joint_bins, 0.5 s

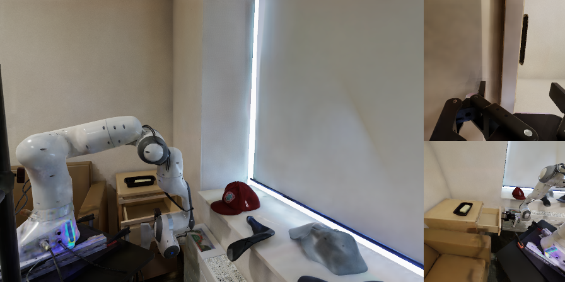R joints -43 76 9 -106 86 98 -92, 501 1 -66, 59 81 0, 0 0 100, 90. Camera -369 -801 521, 88 45 -12, 46 -89 2

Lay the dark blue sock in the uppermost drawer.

128 128 128 128 128 128 128 254
